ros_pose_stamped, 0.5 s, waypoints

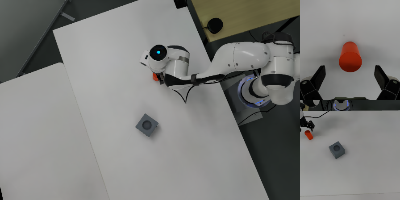R 531 -253 98, -2 -1 -100, 1 -100 1, 86. Camera 687 84 1504, -5 -15 -99, -94 33 0
pose: {position: {x: 0.5308, y: -0.2526, z: 0.0980}, orientation: {x: 1.000, y: 0.006, z: -0.009, w: 0.004}}
gripper: {position: 0.0856}

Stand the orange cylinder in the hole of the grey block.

pose: {position: {x: 0.5330, y: -0.2603, z: 0.0477}, orientation: {x: 1.000, y: 0.008, z: -0.002, w: 0.000}}
